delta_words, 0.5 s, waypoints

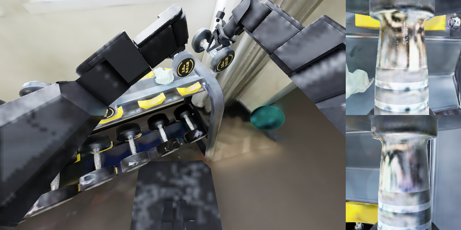R 195 250 535, -44 87 23, 85 32 41, 32. L 15 260 497, 13 87 48, 86 -34 38, 32. Base. Camera 420, 1 86 51, 100 -1 0

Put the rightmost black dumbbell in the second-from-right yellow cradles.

R right 40 up 4 away 8 cw 1 close 32 L right 38 down 16 away 27 tipaway 1 close 32 B500500498
